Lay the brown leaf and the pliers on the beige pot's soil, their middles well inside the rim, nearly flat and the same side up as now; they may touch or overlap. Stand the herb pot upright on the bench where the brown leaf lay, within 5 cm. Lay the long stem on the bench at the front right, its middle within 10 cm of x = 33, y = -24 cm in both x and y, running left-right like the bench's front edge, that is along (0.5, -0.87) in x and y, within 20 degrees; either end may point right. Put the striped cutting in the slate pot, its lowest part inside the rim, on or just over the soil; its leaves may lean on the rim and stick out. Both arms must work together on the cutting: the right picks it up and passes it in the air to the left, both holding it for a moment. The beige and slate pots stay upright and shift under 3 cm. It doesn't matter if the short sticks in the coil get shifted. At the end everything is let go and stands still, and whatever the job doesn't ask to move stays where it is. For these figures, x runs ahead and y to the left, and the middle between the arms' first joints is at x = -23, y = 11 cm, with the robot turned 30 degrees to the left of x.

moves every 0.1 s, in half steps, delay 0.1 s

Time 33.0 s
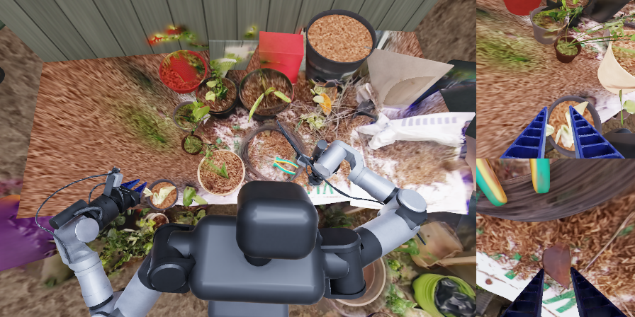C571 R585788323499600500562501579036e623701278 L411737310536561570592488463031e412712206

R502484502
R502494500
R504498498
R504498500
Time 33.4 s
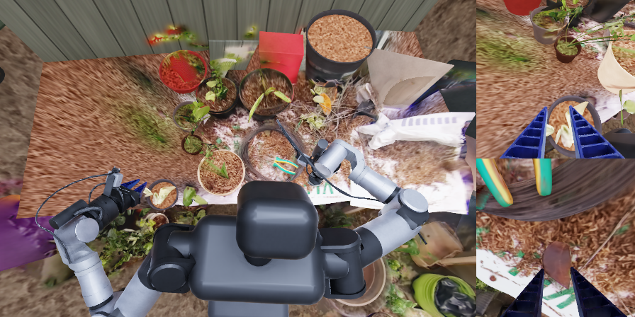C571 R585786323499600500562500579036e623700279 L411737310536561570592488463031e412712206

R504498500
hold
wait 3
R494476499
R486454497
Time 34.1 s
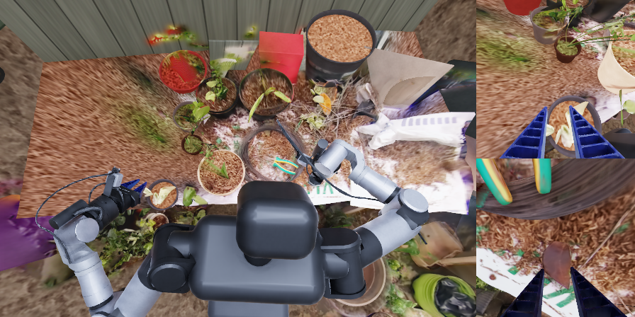C571 R585785323500600499562501578036e623699279 L411737310536561570592488463031e412712206

R468434501502496500500
R454424500502492500500
R434430506502484502500
R420442507502480504500
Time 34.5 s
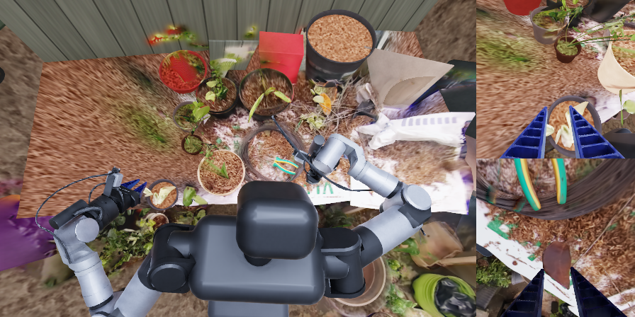C571 R576770323500600500558500582036e621695285 L411737310536561570592488463031e412712206

R408452509500478504500
R405458511500476504500e452478563
R404462509500476504500e448468563
R405462511502476504500
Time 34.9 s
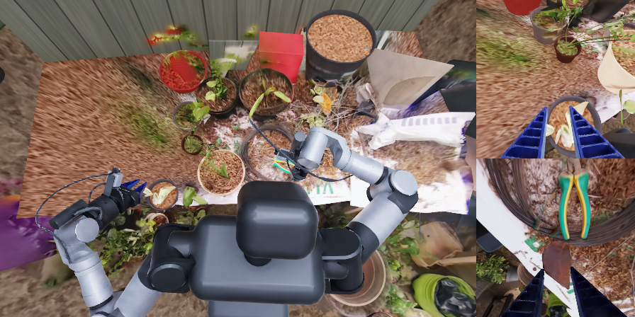C571 R557761324497600500544502590036e611694296 L411737310536561570592488463031e412712206

R402464509502474504500
R406462509502476504500
R406462509500476504500e430458547
R408462509500474502500e428448543
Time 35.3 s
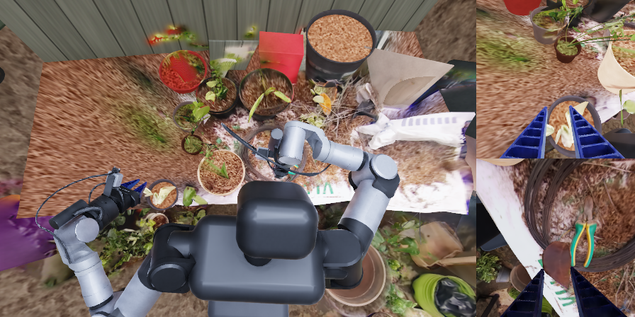C571 R537753325494600499526503596036e596690307 L411737310536561570592488463031e412712206

R405466513502476504500
R402470509502476504500
R404474509500478504500
R408478507500478502500e421456517
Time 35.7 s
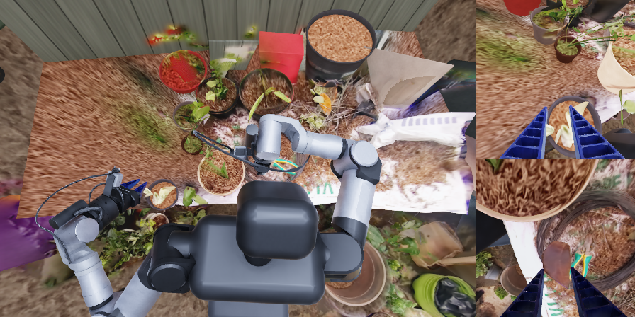C571 R516746328491600499508502600036e580682313 L411737310536561570592488463031e412712206

R410486506500478502500e421454511
R407490513502478504500
R408500509500480504500
R406504509502480504500
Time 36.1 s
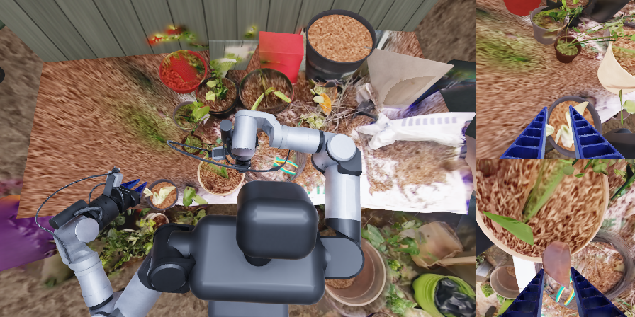C571 R498743329491600497491502600036e563677315 L411737310536561570592488463031e412712206

R408508509502480504500
R410510506500480504500e416486484
R430518509500486504500e434488484
R449526511502492502500
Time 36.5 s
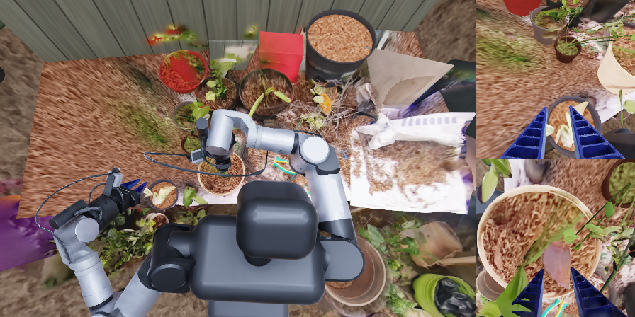C571 R481746330489599496477501597036e548676313 L411737310536561570592488463031e412712206

R474530504
R488530501
R498520502
R496508500
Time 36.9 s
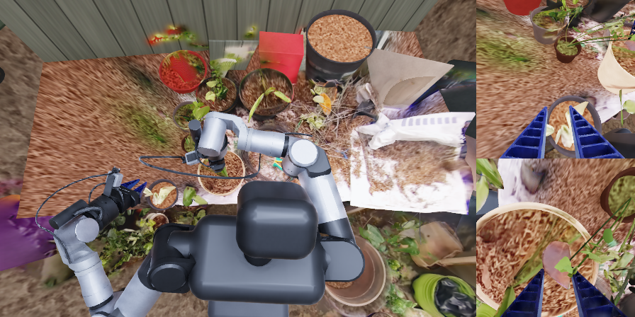C571 R478751330489599496476501597036e543677311 L411737310536561570592488463031e412712206

R496502500
R496502500
R496502500
R496502502
hold
